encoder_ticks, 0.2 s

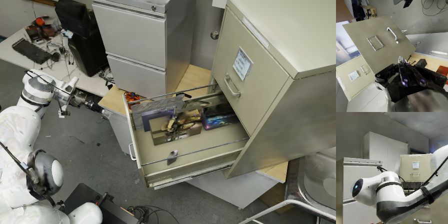R joints 74 1 -26 -112 -48 81 60, 451 176 328, 28 -80 -54, 26 60 -76, 0. Camera 110 -346 1106, 51 30 -81, 50 -87 -1
2887,2060,1749,774,1499,2964,2734,0

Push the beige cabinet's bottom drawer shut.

2902,1908,1778,618,1427,2965,2654,0
